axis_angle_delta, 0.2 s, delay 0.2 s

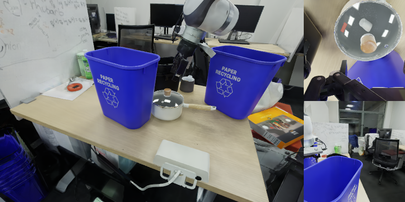R 694 29 204, 22 22 -95, -77 64 -3, 88. Camera 266 505 469, 65 -54 -54, -62 -78 3

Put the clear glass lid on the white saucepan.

position: -0.9 -0.9 1.3; rotation: -0.59 0.79 -0.16 2.0; gripper: 8.9
